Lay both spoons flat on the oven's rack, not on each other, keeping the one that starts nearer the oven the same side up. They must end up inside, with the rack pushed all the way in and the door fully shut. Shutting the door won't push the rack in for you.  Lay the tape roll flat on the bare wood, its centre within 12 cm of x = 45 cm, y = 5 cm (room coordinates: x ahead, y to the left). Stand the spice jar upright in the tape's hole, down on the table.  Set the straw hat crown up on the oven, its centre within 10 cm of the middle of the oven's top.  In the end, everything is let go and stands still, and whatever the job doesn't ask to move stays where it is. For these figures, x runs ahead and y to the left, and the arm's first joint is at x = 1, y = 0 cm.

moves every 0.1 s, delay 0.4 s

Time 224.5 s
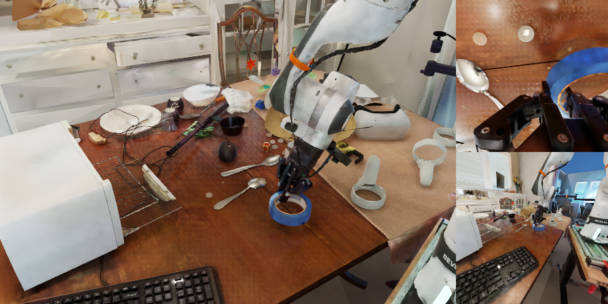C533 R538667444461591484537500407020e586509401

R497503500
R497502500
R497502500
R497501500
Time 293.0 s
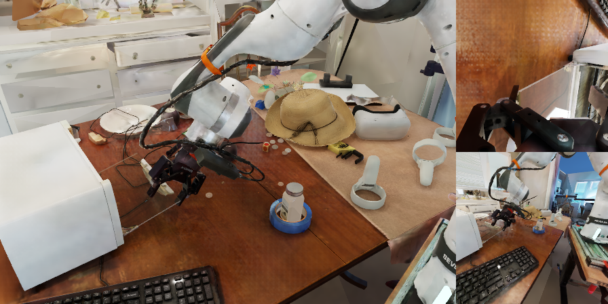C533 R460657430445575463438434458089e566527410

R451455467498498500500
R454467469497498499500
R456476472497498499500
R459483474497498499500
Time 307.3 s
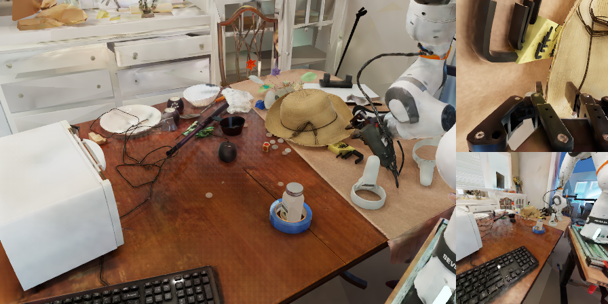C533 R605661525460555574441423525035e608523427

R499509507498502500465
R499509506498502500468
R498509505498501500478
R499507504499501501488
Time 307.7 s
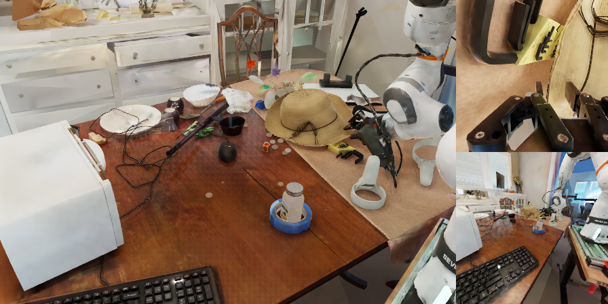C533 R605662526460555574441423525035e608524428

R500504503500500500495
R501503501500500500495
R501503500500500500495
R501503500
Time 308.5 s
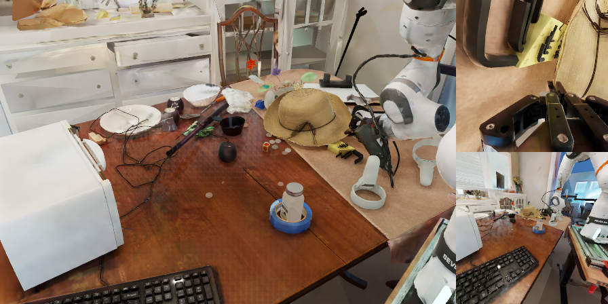C533 R604664527461555573442423527006e607526429

R501503500
R501503500
R501503500
R501503500
R501503500
R501503500
R501503500
R501503500
R501503500
R501503500
R501503500
R501503500
R497489499500499502495
R493475498500498504495
R486460496500497506495
R481447492500495508495
R471433483500494511495
R463424473500494513495
R470437472500495511495
R465436466500495511496
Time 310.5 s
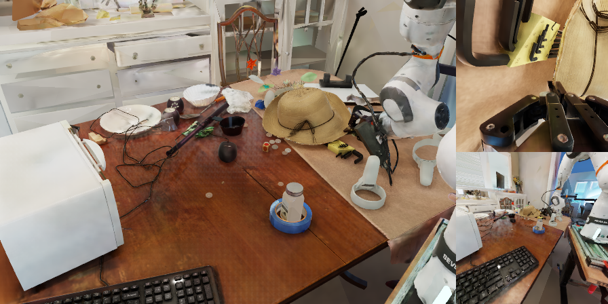C533 R604662528460555573443422527006e607525429

R462436461500494512496
R452436457500492512496
R462447463500492509496
R457448461501491508496
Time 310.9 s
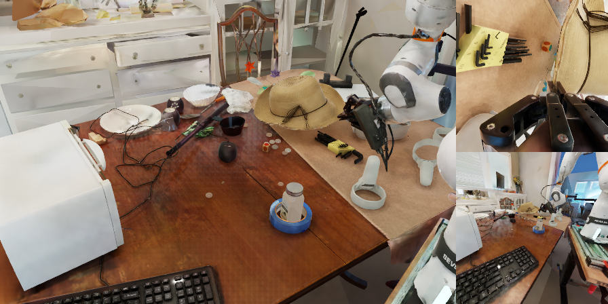C533 R596648528452552571449418526005e607518421

R458456463501490506496
R454461463501489505496
R453465464500489504496
R466472469500491503496
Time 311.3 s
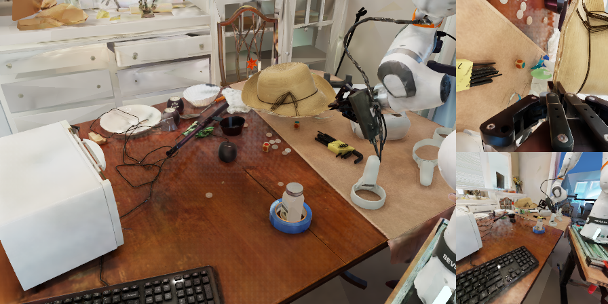C533 R583635521444547568456413524005e607509411

R467474470500491502496
R467474470501491501496
R461473469501489501496
R469475472501491501496
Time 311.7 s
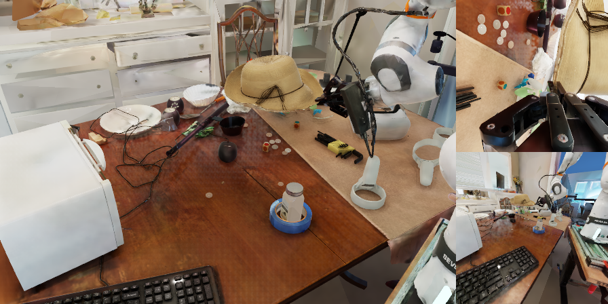C533 R570627515437545563458412521005e606506404

R468474472500491501496
R467474471500491501496
R463473469501489501496
R471476472501491501496
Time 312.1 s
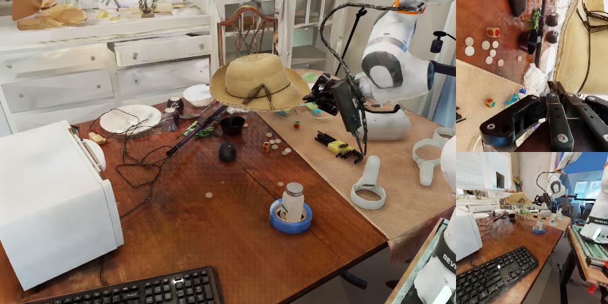C533 R559624510432545558457412517005e605504400

R470476471501491500496
R469476471501491500496
R464474469500489500496
R472477473500491501496
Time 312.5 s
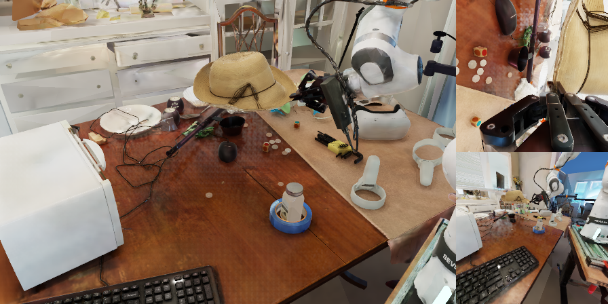C533 R548620506427545552456411514005e604503398

R471477474501491501496
R469477475501491500496
R464477474501490500496
R471479478501491500496
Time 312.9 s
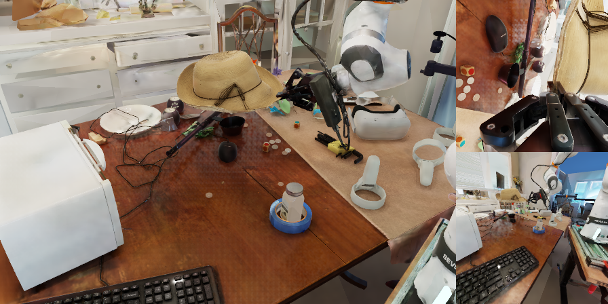C533 R538617500423545546455411511005e603502395

R469479478501491500496
R468480478501490500496
R464480476501490500496
R472482479501491500496
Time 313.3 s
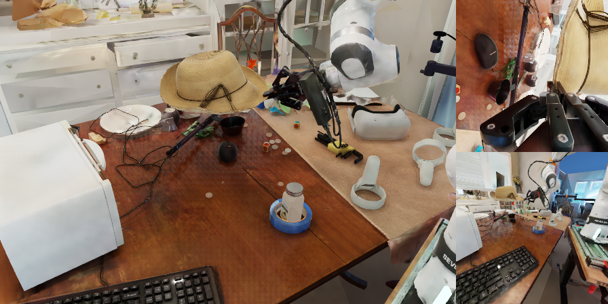C533 R529615496420544541454411508005e602502393

R470484479501491500496
R468485479501491500496
R463486477501490500496
R471489481500491499496
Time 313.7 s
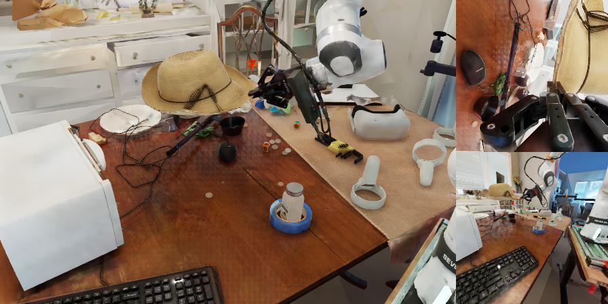C533 R518612491417544535454411504005e600502392

R469492481500491499496
R467493482500490499496
R462493480501489500496
R470494484501491500496
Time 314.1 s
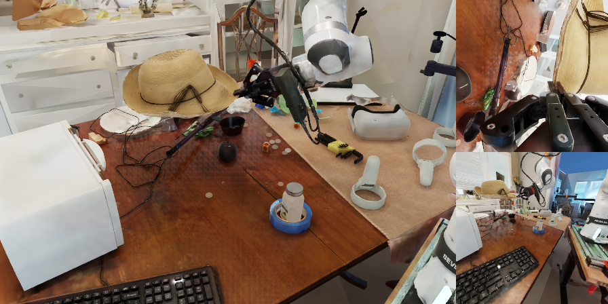C533 R506609485414543527455411499005e598502391

R468495483501491500496
R466495482500491499496
R461495480500490499496
R469495484501491499496
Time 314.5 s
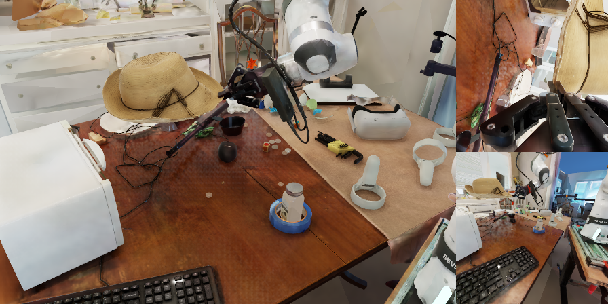C533 R496608480412544520455411496005e595503392

R468495484501491500496
R467496483501491500496
R462496481501490500496
R470495484500491500496
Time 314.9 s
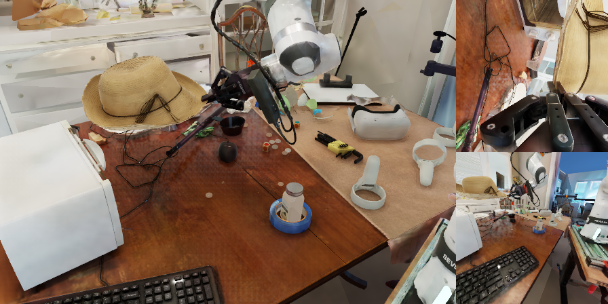C533 R485609475411544513455411493005e591504394

R468496484500491499496
R466495484501490499496
R461495482501490500496
R469495485501492500496
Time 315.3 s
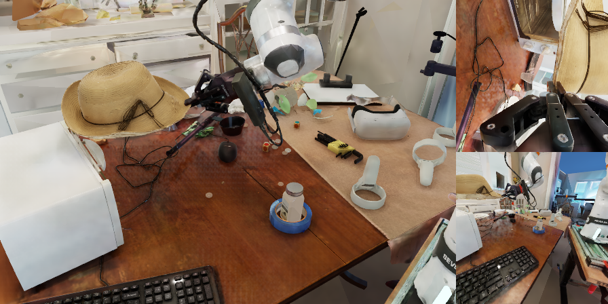C533 R474609470410544506456411489005e587507397

R467496485501491500496
R465496484501490500496
R460495483501489500496
R469494486501492500496
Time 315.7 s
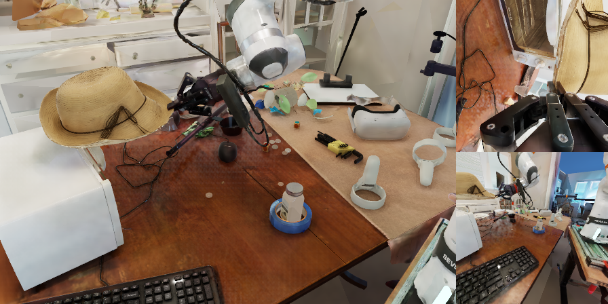C533 R464610465410544499457411486005e583510399

R467494485500491500496
R465494484500491500496
R462493484501490500496
R468493486501491500496
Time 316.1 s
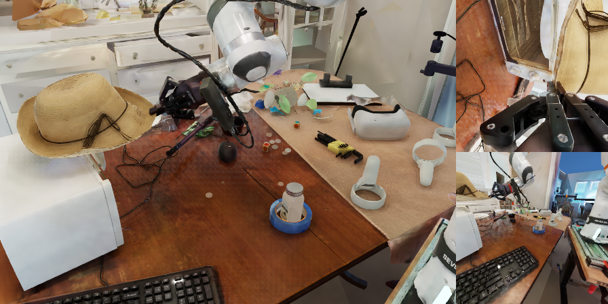C533 R453611460411544492458411482005e578513401

R471494488501492500496
R476493490500493501496
R479492492500494501496
R482492492500494501496
